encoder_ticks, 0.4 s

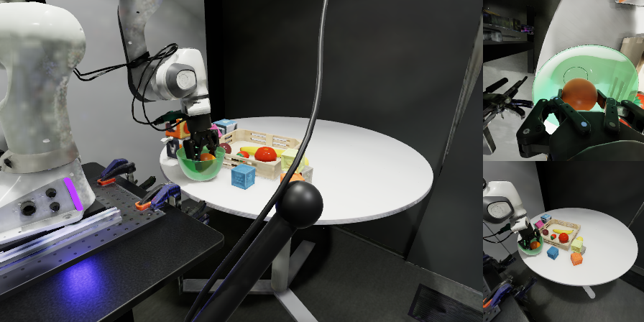R joints 25 24 -19 -149 -2 172 91, 426 3 44, 3 -15 -99, 98 17 0, 67. Camera -168 -680 437, 69 62 -39, 67 -74 0
2329,2326,1837,351,2020,4008,3084,67

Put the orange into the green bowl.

2333,2317,1832,348,2018,4002,3085,77
